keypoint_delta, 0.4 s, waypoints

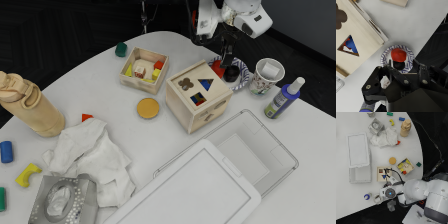R 183 601 501, 0 100 1, 12 -1 99, 69. Camera 704, 0 89 45, 100 0 0

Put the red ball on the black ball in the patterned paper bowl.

R492416504498500479499501517
